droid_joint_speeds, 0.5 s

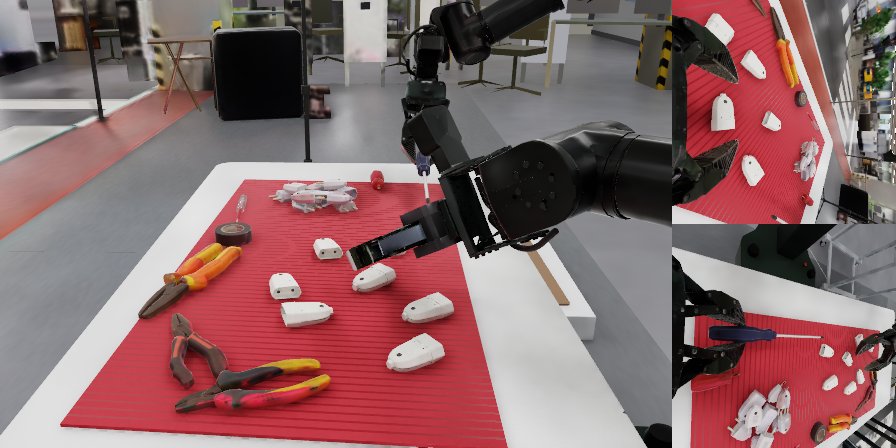R joints -38 -71 62 -62 -29 -28 69, 383 -407 70, 4 63 -77, 100 -3 2, 26. L joints -22 38 -50 -106 40 30 5, 486 9 50, 60 -58 -54, -70 -72 0, 86. Camera 483 787 395, 6 -93 -36, -100 -6 0

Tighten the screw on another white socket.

[0.13, -0.90, 0.00, -1.53, 0.31, 0.50, -1.41, 1.00, 0.00, 0.00, 0.00, 0.00, 0.00, 0.00, 0.00, 0.09]
